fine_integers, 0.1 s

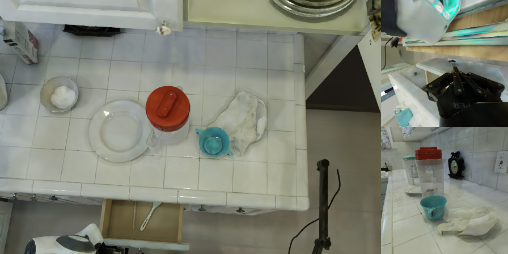R 153 88 144, -2 -56 -83, 3 83 -56, 0. Camera 229 -123 1378, 27 0 -96, 2 -100 0
15260,8778,14430,-547,-29961,9179,0

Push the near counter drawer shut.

16158,8677,14442,-489,-30083,9101,29
